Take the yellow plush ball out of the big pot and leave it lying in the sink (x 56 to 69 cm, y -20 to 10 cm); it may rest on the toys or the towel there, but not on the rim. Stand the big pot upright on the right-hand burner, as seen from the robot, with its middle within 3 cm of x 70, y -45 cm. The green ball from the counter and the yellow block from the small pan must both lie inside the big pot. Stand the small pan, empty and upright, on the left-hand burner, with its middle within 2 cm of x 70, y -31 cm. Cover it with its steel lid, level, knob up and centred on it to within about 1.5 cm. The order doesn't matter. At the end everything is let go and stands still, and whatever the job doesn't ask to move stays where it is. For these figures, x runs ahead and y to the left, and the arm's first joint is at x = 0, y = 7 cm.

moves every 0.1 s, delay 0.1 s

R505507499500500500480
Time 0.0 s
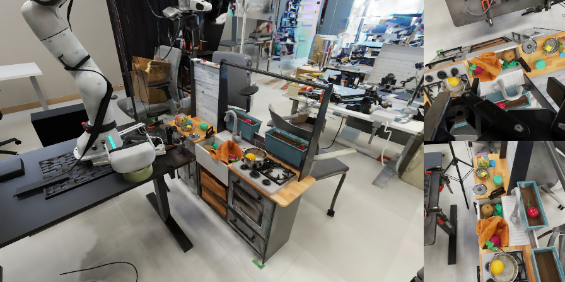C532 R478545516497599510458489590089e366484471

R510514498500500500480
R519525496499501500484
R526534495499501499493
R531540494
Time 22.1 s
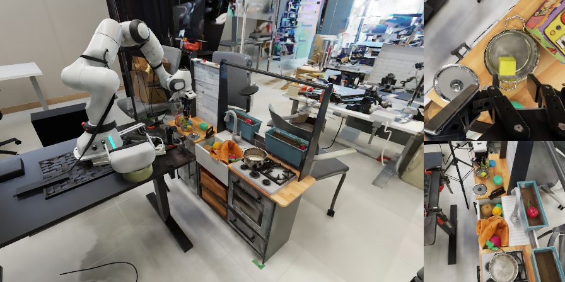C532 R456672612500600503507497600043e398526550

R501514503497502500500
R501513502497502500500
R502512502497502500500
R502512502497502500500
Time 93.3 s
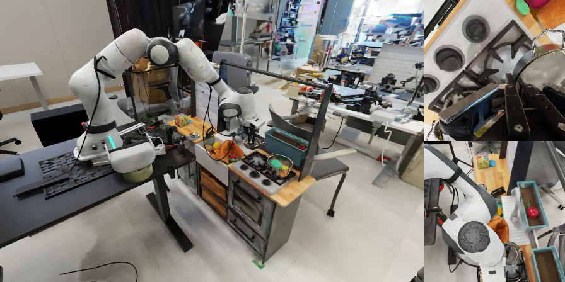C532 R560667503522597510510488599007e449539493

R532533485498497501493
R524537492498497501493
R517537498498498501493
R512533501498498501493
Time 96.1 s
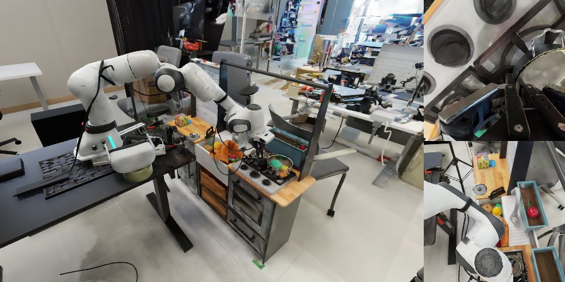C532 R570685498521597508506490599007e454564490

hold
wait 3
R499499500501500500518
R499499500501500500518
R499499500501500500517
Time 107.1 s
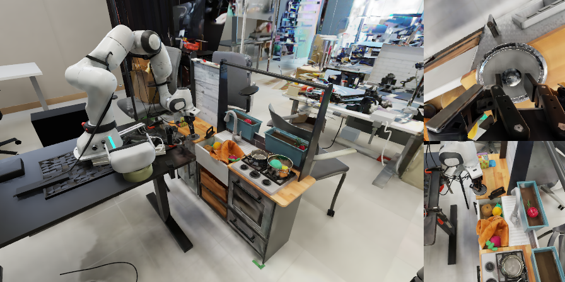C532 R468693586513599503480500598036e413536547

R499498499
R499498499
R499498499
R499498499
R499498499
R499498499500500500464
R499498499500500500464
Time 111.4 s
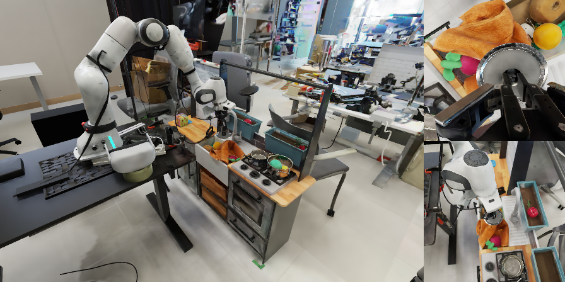C532 R522666544514599503481499598016e433523518

R548510475
R548510475
R548510474
R548510474
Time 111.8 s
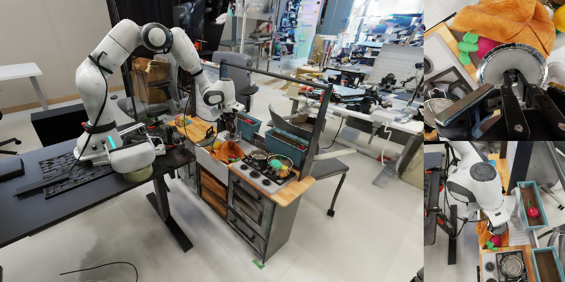C532 R533665536514599504481499598016e438527513

R549510474
R549511474
R546511476
R537512482
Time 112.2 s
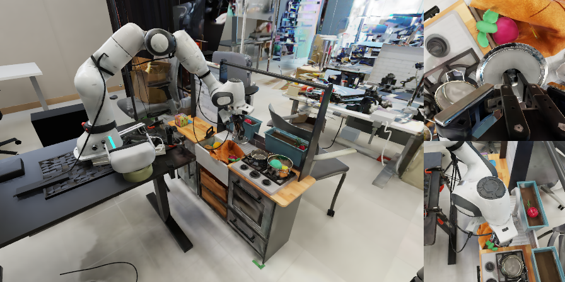C532 R545665528514599504481499598016e443532508

R533512485
R528512488
R526512489
R523511490
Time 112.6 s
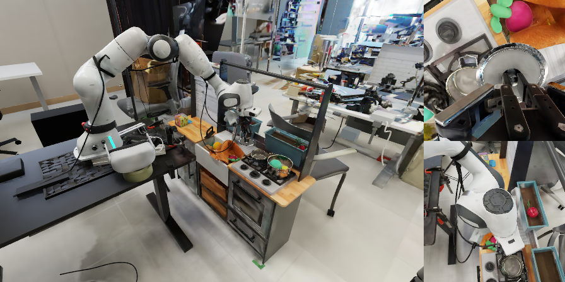C532 R553665523514599504481499598016e446537505

R521511490
R516511493
R514511494
R513511494
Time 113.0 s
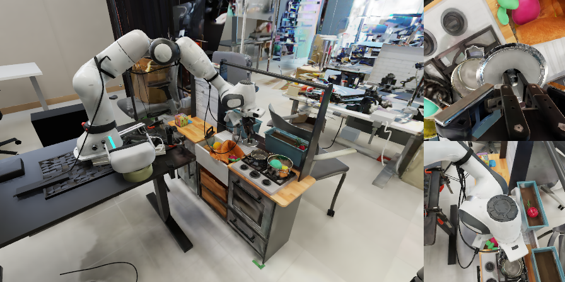C532 R557665520514599504481499598016e447540504

R513510493
R514510492
R513510492
R511510493
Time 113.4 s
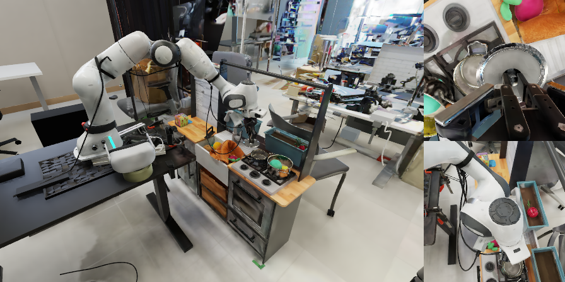C532 R559665519514599504481499598016e448542503

R509511495
R507511497
R505510498
R505510498
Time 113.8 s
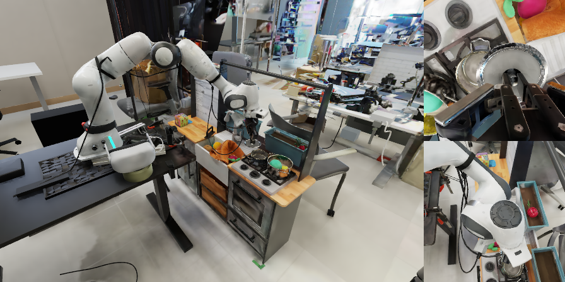C532 R560665519514599504481499598016e449543503

R505510497
R506508498
R508504499
R507499501
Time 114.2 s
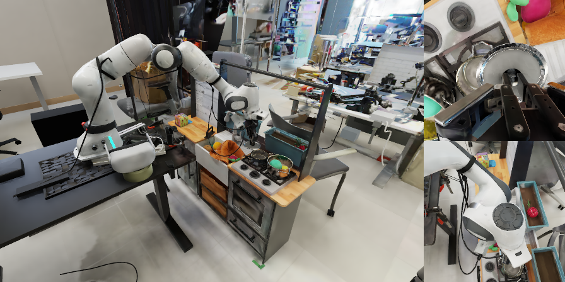C532 R560668518512599503479500598016e449546502

R505496502
R502495502
R500497501
R498499500
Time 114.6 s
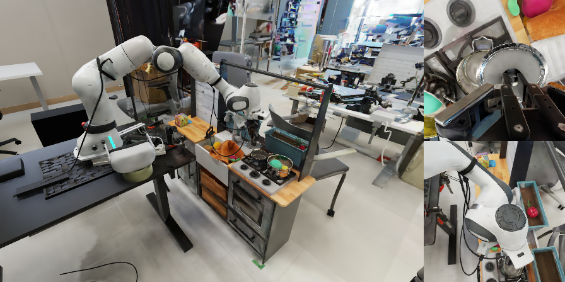C532 R562668518513599502480500598016e450547502

R497500500
R497500500
R497500500
R497500499
R497500499
R497500499
R498500499
R498499499
R499498500
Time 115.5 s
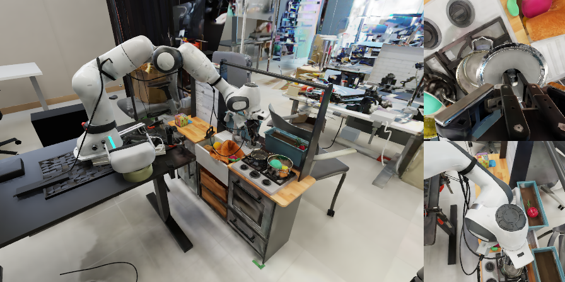C532 R562668518513599503480500598016e450548502

R499498500
R499498500
R504500495
R509501490
R516504483
R522507478
R524508480
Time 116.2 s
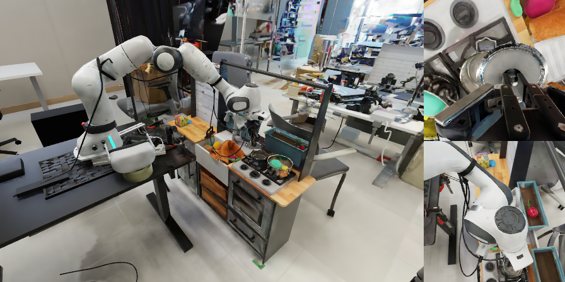C532 R562668515513599502481500598016e450548501

R523514484
R521518489
R519519493
R516516497
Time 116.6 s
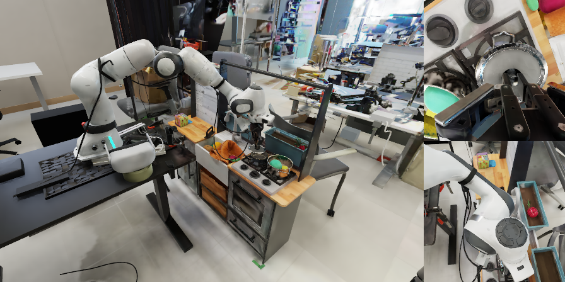C532 R566669510512599502482500598016e452553498

R514515499
R512513500
R511514500
R510511500
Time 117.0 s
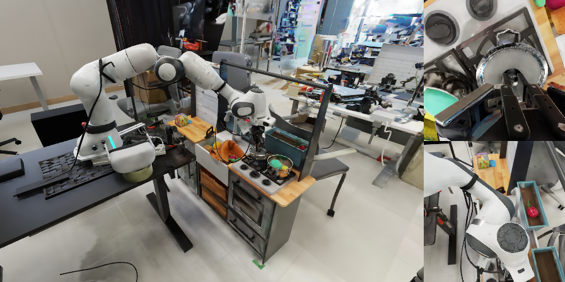C532 R568673509512599502482501598016e452557497

R509512500
R508513500
R507511500
R507509501
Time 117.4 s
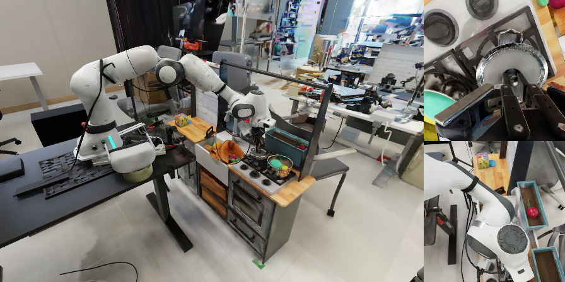C532 R568675509512599502482501598016e453560497

R508506501
R508505501
R508504501
R507505500
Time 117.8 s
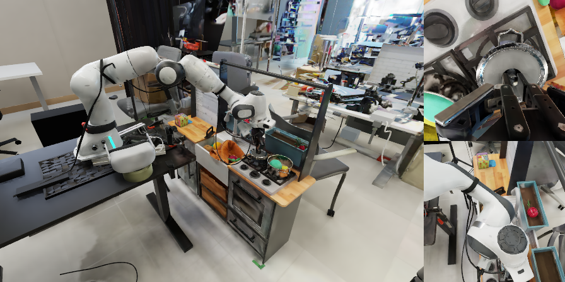C532 R568676509512599501482501598016e453561497

R507504501
R508501502
R507497503
R505496503
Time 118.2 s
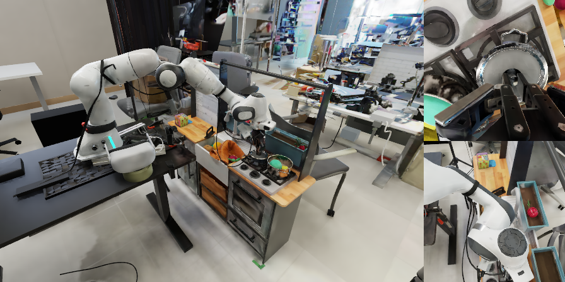C532 R569678508512599502480501598016e453564497

R502497502
R500498501
hold
hold
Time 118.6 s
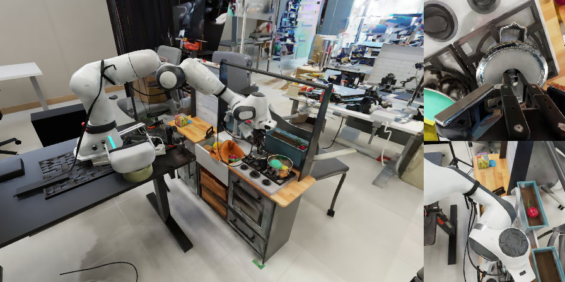C532 R570677509513599502480500598016e453565496

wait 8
R499499500501500500520
R499499500501500500519
R499499500501500500519
R499499501500500500512
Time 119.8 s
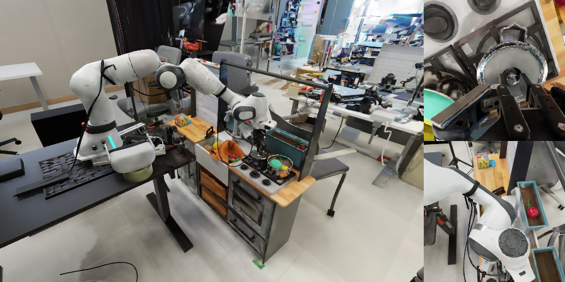C532 R570677509513599502480500598028e453565496

R499498501
R499498501
R500498501
hold
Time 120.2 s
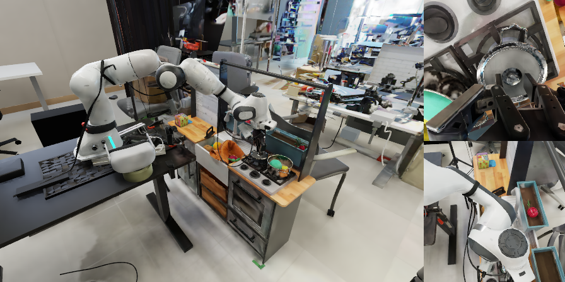C532 R570677509513599503480500598035e453564496

hold
hold
hold
hold
R499493500
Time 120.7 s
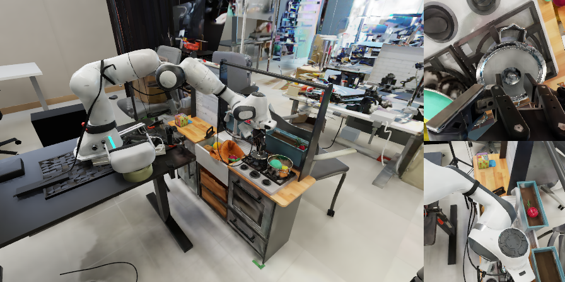C532 R570677509513599503480500598035e453563496

R498485499
R496473496
R494463493
R490459486500501500540
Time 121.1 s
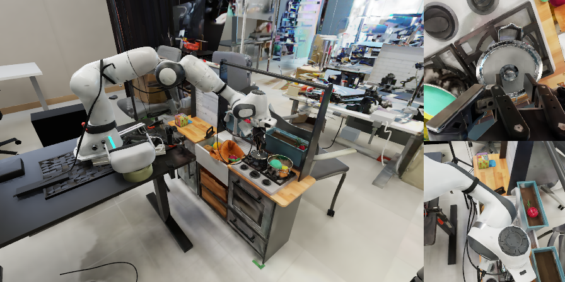C532 R570673509513599503480500598035e453559496

R487459480500501500540
R484462475500500500540
R483465471500500500540
R484472474500500500533
